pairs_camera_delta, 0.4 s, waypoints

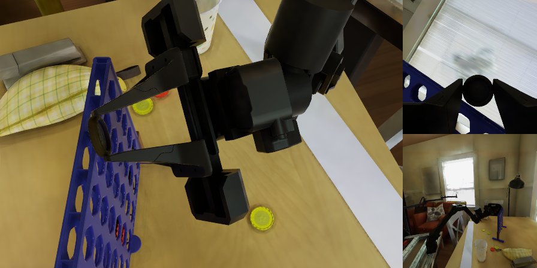R -66 0 295, -82 24 -53, -26 -97 -5, 29. Camera 532, 0 -46 -89

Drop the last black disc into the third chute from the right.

position x=-9 y=+1 z=-2 rotation rx=-1.2 ry=-3.6 rz=+4.7 grip=-4
